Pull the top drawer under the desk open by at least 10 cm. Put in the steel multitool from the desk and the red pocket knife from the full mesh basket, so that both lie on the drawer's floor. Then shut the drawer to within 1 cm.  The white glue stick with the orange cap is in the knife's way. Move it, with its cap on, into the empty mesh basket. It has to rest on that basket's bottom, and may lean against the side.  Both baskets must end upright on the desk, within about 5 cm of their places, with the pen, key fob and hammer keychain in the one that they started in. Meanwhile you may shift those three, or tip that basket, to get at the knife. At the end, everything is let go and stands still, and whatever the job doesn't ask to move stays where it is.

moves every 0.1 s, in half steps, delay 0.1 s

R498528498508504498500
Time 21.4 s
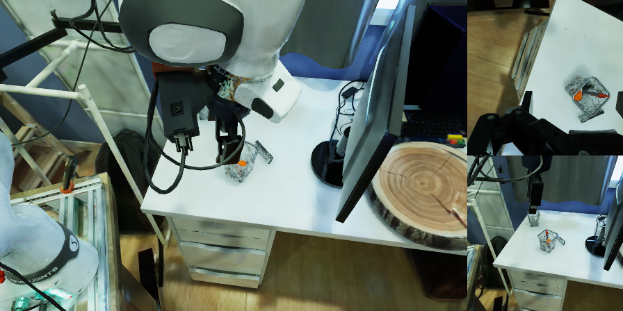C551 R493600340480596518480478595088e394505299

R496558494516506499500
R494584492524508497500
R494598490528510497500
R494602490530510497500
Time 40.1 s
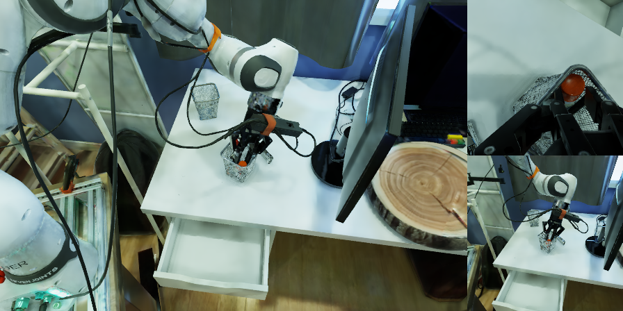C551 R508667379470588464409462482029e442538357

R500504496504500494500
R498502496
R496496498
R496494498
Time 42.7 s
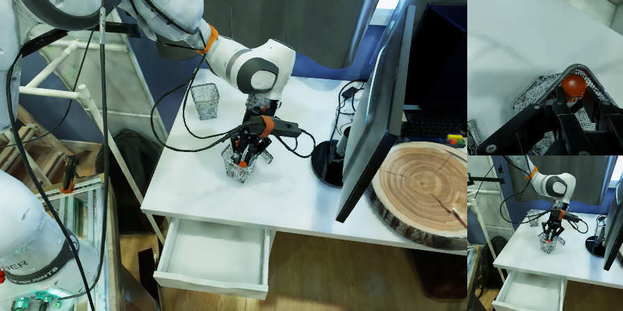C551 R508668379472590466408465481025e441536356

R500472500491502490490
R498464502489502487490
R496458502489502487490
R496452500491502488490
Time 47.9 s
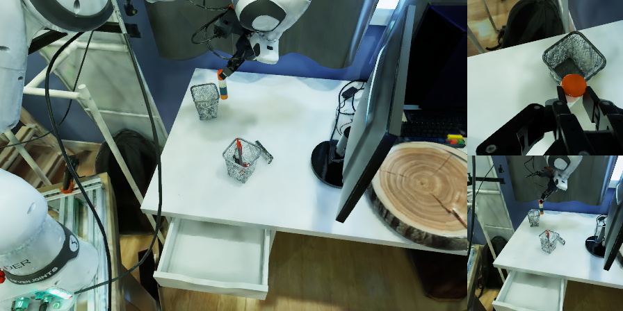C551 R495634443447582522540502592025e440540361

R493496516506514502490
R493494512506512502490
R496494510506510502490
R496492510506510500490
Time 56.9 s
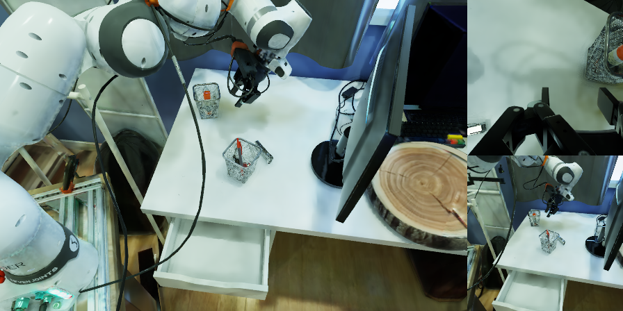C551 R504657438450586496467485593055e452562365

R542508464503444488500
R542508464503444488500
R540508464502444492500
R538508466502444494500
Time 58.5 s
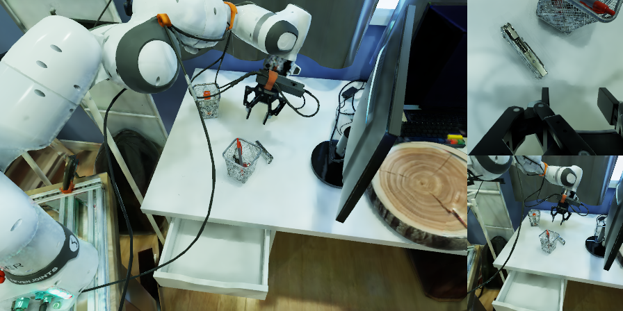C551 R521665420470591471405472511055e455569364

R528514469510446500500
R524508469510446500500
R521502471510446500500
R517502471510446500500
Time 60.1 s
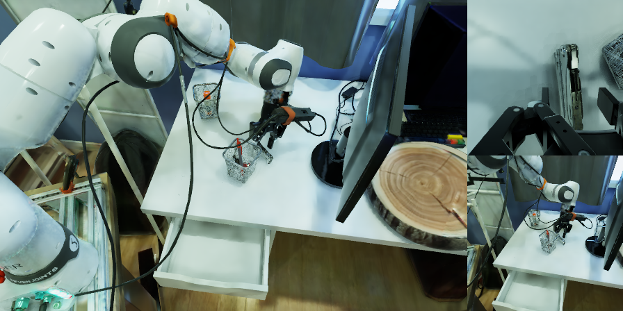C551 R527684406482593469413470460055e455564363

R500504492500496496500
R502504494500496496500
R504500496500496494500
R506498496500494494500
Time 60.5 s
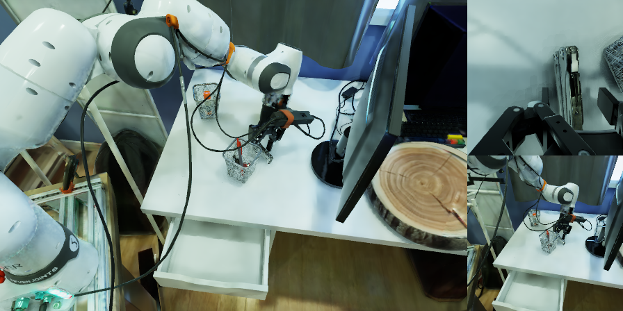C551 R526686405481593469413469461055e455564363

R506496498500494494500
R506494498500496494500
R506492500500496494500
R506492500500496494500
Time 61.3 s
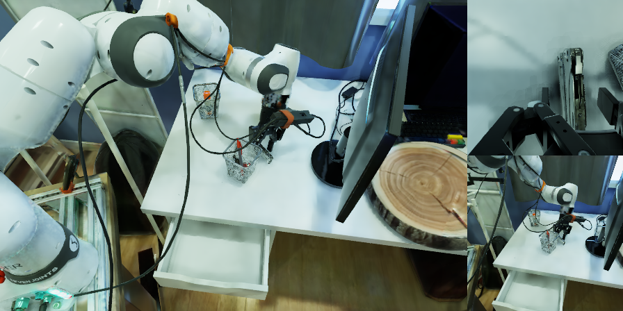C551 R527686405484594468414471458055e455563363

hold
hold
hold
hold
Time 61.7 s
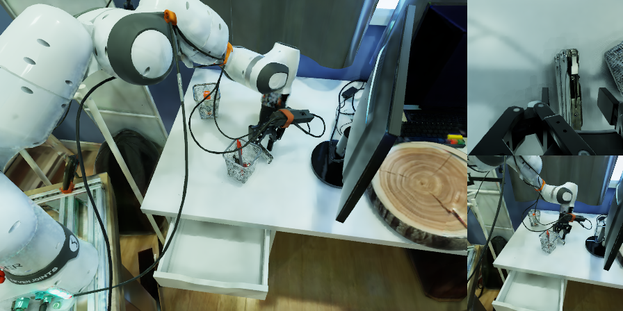C551 R526685404484594469414472458055e454562363

hold
hold
R502502502500500500460
R502502502500500500460
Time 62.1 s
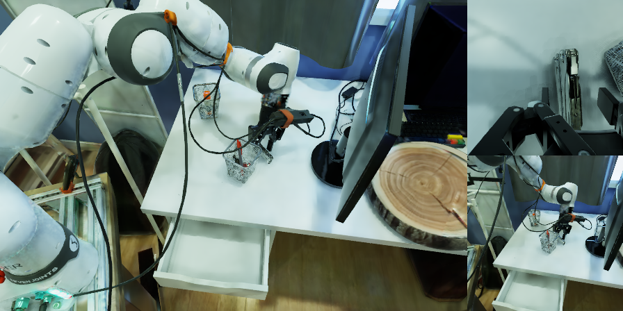C551 R526685404484594469414472459053e454562363

R502502502500500500460
R502500502500500500460
R502500502500500500469
R502500500500500500478
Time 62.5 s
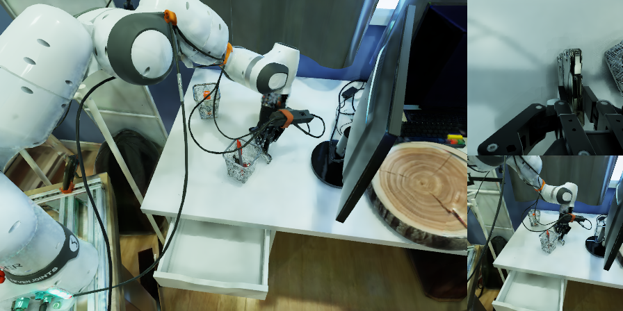C551 R526685404484594469414472459022e454562363

R502500500500500500479
R502500500500500500479
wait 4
R502482500
R502462500
R502434500
R500410500
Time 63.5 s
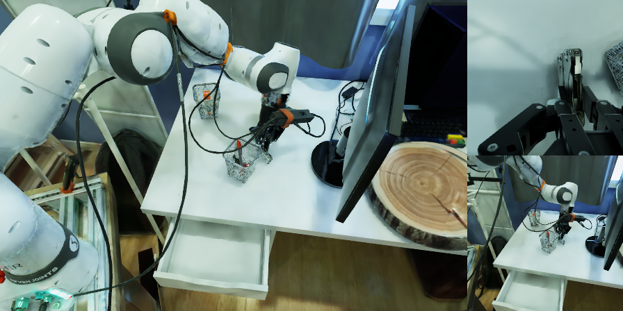C551 R527684405485594469413472458021e454561363

R494376498
R488354491
R483338487
R479330481496502506490
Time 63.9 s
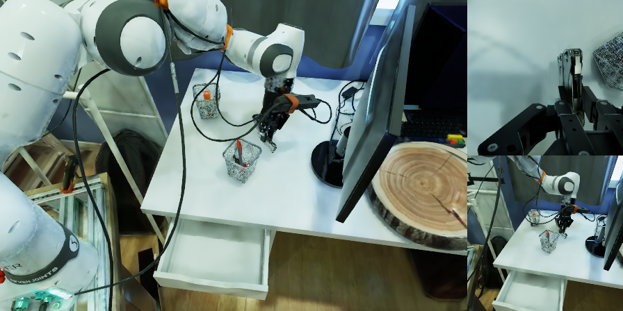C551 R529670407486594470413474458021e453555360

R464344458496508506490
R453360438496512506490
R440406413498522504490
R431444398498530506490
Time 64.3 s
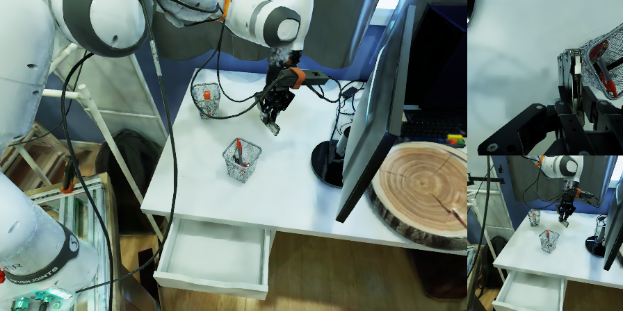C551 R529649404485594470412474461021e449543356

R427472398498532506490
R427492400500532504490
R429504406502534502490
R426506408504534502490
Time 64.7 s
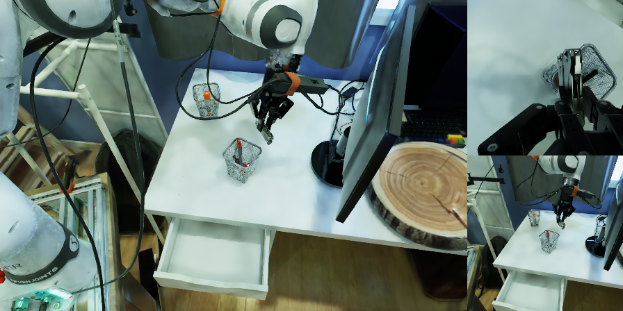C551 R522645390480593470407472475021e445533349

R437502433506526502490
R439500435508528502490
R439498433508530500490
R436502423508534500490
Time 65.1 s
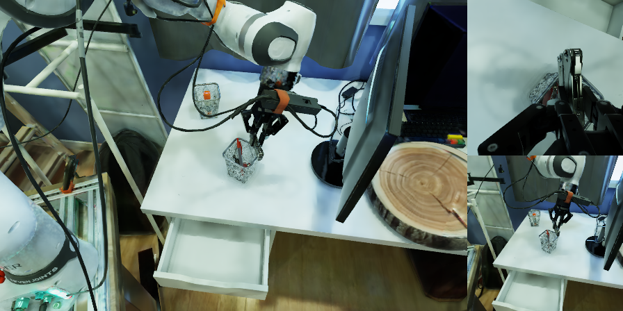C551 R516647378476593472405471488021e442526344

R445498439508526500490
R443498437508528500490
R441498435508530500490
R438502425508534500490
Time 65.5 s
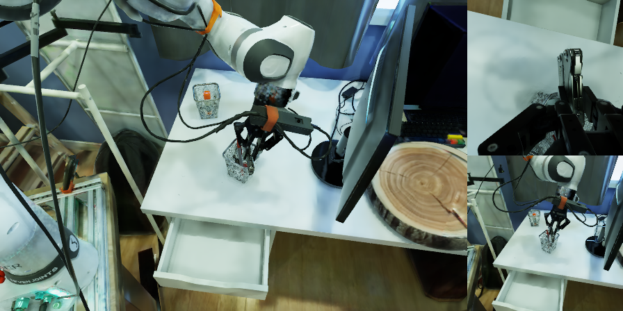C551 R511649368473593475404472500021e440522339

R447498441508526500490
R445498439508528500490
R443498437508530500490
R439502429508534500490
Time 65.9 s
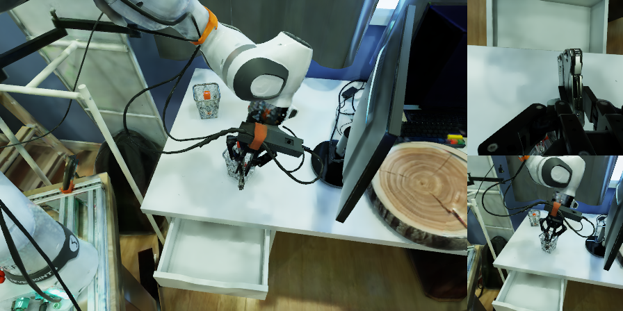C551 R506651357470593478405472512021e437518333

R449498445510528500490
R449498441510530498490
R447498439510532498490
R441500431508534498490
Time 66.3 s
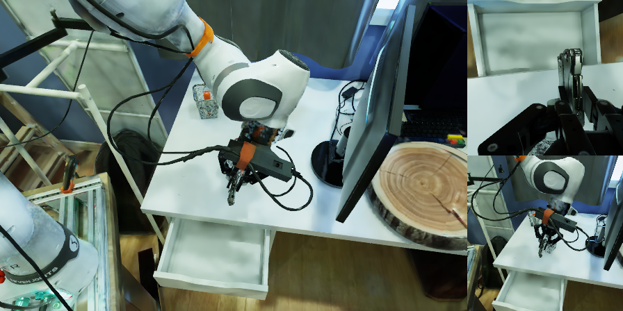C551 R501652348468593482407472523021e435515328

R451498448508528498490
R451506448508530498490
R451514448508534498490
R449522443508536498490
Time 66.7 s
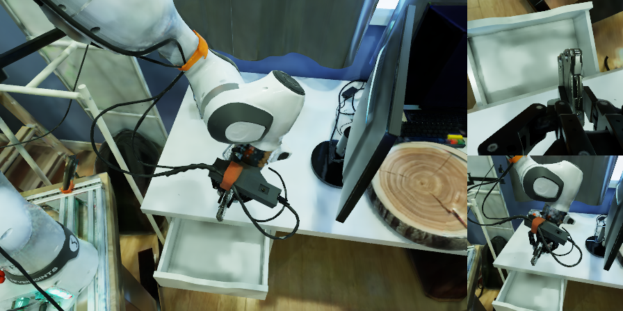C551 R495655337466593487411473536021e433512322

R451540448508534498490
R454556456508530498490
R460566466508526498490
R469580478506520500490
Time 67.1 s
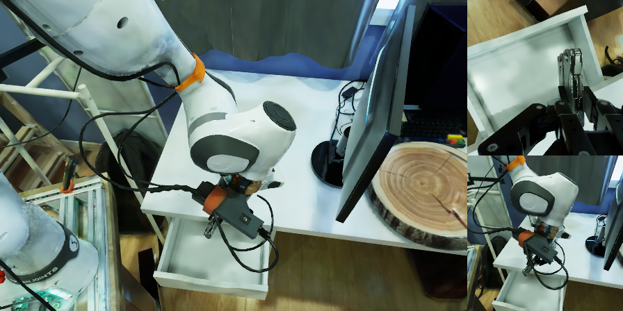C551 R489661328465594493417473549021e433512320

R479592489504516500490
R486602495504512500490
R492580498502508500490
R496582496502506500490
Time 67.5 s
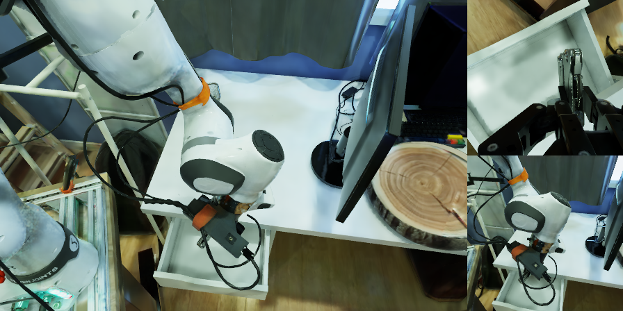C551 R485673327465594497422472556021e439516324

R500584498504506500490
R504592500504508500490
R506574498504506500490
R508580496
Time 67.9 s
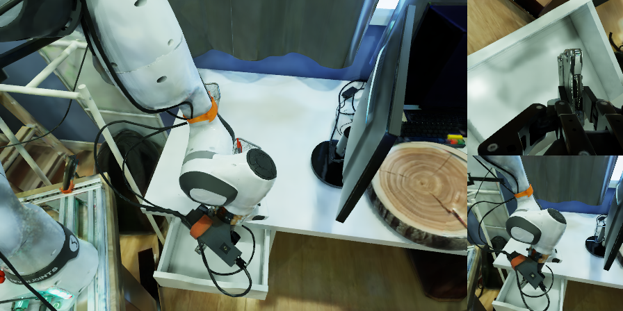C551 R483685327465594498424472559021e447522330

R512586497
R512596499
R512578497
R510584494
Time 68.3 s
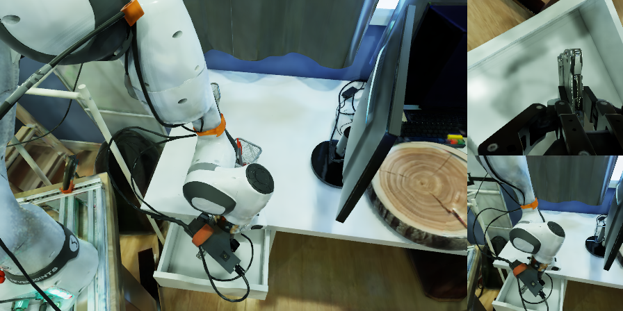C551 R483696327465593499424472559021e455530334

R510584496
R510584496
R510570496
R510562494
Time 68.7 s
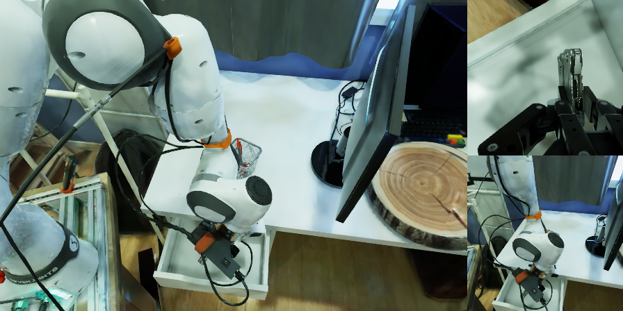C551 R483707327464593499424472559021e462539336

R510552494
R510546494
R510538494
R508534494
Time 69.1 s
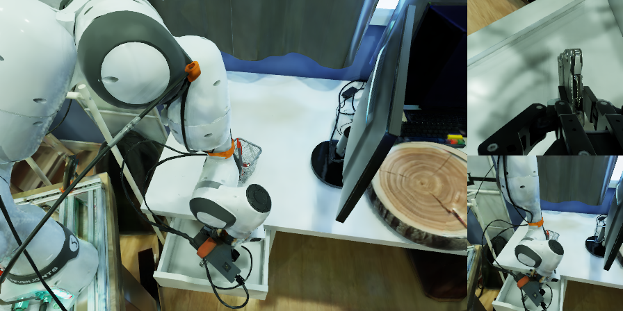C551 R484714327464593499425472559021e467546336

R508528494
R506526494
R506524494
R506524492
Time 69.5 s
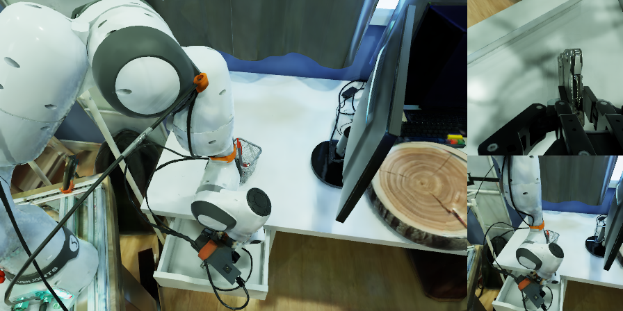C551 R484718327464593499425472559021e469549336

R506520492
R504514492
R504508492
R504504492
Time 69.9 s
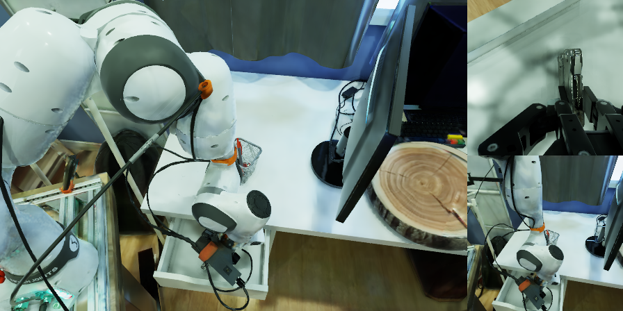C551 R484721327464593499425472559021e470552336

R504502492
R504502492
R504502492
R502502494
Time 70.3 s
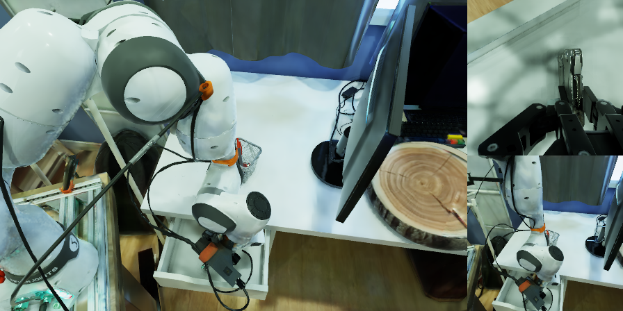C551 R484721327465593500425471559021e470552336

R502502496
hold
hold
hold
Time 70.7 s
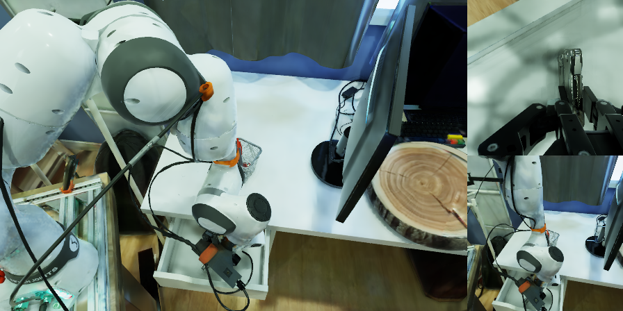C551 R485721327465594500424471559021e470552336

R500502498500500500519
R500502498500500500519
R500502498500500500519
R500502498500500500510
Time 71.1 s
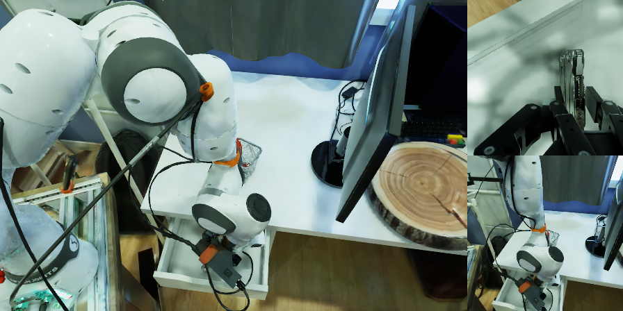C551 R485721326465594500424471559034e470552336

hold
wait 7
R498478502
R498458502
R498426502
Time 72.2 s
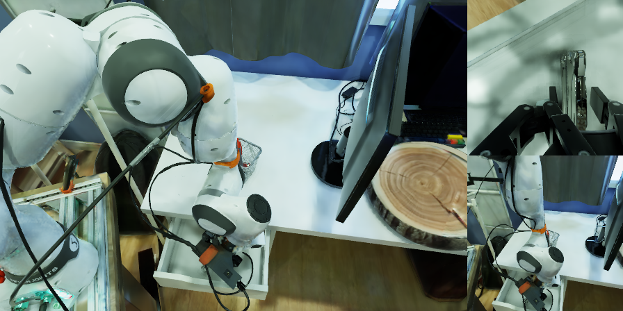C551 R485721326465594500424471559040e470551335

R496396500
R488360501
R482334503
R477316511498496504500
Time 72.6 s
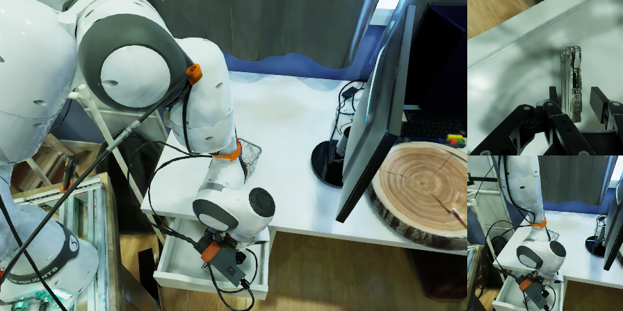C551 R488711326467594501423473558040e466544335

R471356511
R467354514496496504500
R467354518492490502494
R473340521490482500493
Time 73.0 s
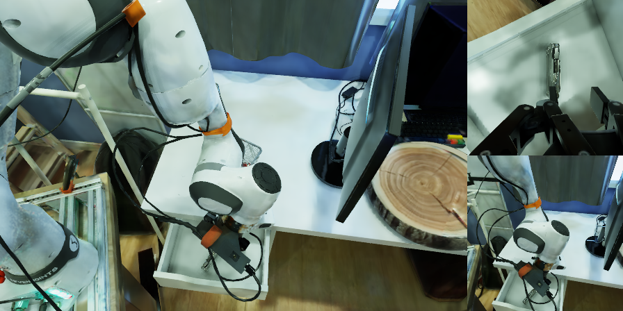C551 R489692327468595499421474555039e453528332

R478328533490478496486
R478322539490476494489
R483330553490474494493
R489342564488472491500
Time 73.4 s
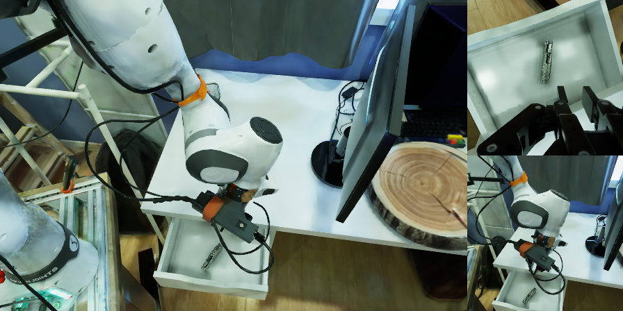C551 R491671332472596490413479545023e438516326

R496378572489470489500
R504412574489470487500
R509442565489474487500
R515466565487474489500
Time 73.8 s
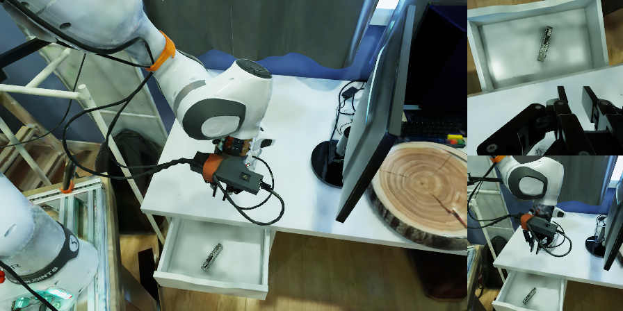C551 R493654345481597485406486530023e427509319

R521482567485474489500
R526490573485474487500
R522496551484482491500
R525504555484484491500
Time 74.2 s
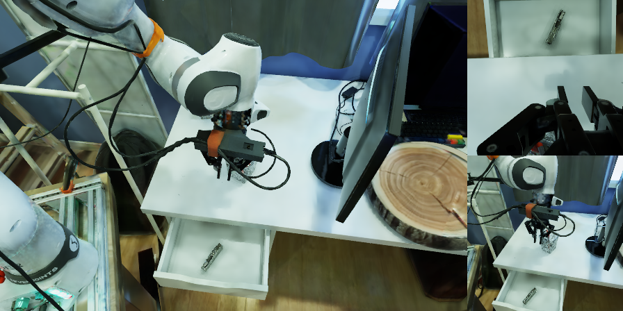C551 R496650356490598481402493516023e426509321

R531508560487482489500
R539508572487478487500
R531508556487484487500
R535512562489484487500
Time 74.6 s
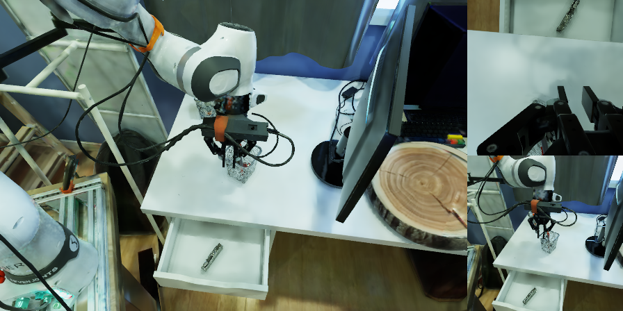C551 R499651366495597477400497505023e427512327

R537516564489482485500
R539516568489482485500
R535516562491484486500
R531518554493488488500
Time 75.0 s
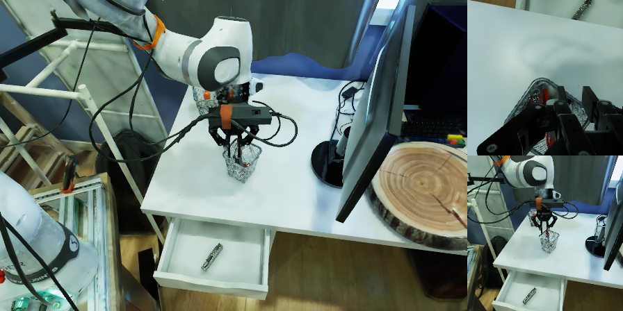C551 R503653376502597475400501495023e430515334

R530518544493492490500
R526516535493494490500
R525514529494496490500
R521512525494496490500
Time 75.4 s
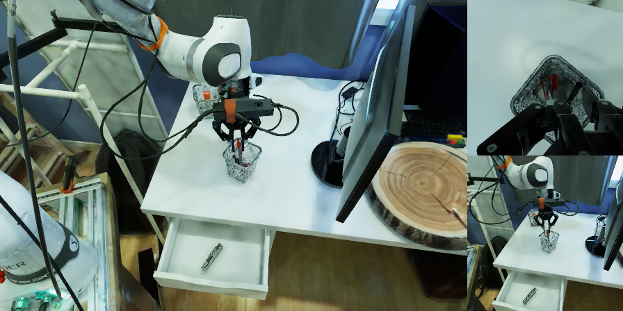C551 R505655382506596474401503490023e431518339

R517510521494498492500
R515508519494498492500
R515506519494498492500
R515506519494498492500
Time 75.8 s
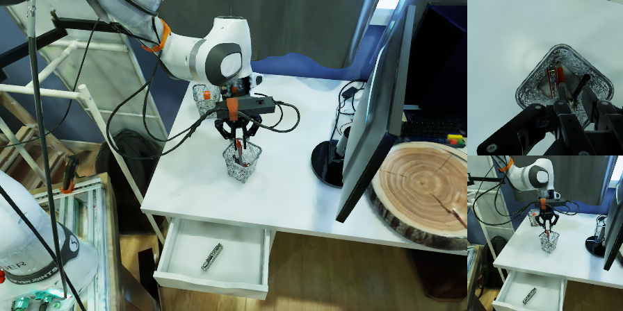C551 R507657386508596474401504487023e433520342

R513504515496498492500
R510502508496500492500
R508500504496500494500
R506498502496502494500
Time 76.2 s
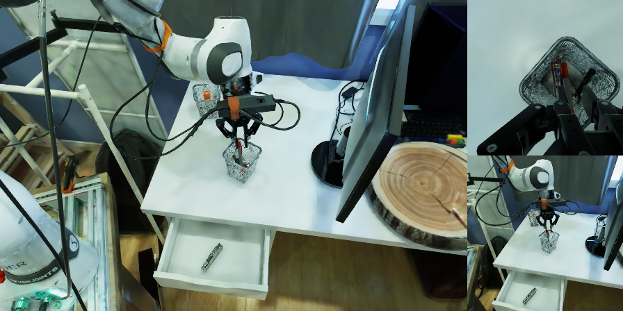C551 R508658387509596474401505486023e433521343

R506498500496502494500
R506498500496502494500
R504500500496502494500
hold
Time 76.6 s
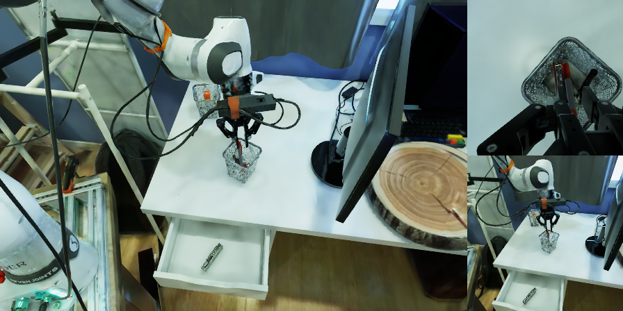C551 R509658388510596473401507486023e433521343

hold
hold
hold
hold
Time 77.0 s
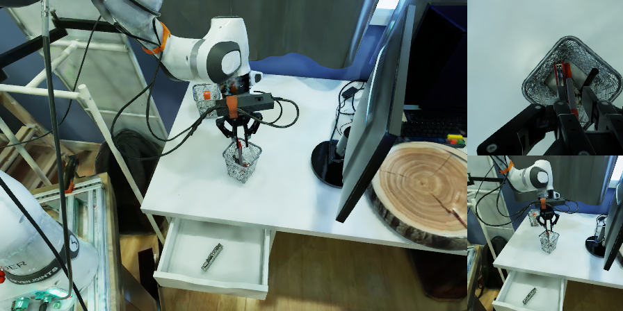C551 R508658388512595472401508486023e433521344

hold
R504502494504492502500
R506508490508484502500
R509516486514472505500
R509522478520462509500
R505524474520462509500
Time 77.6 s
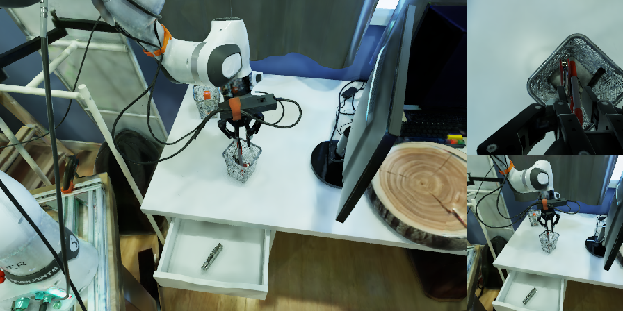C551 R510659388514596476402509480023e434521343

R499522476519466511500
R491528484514476509500
R489534489512486507500
R488538493508492506500
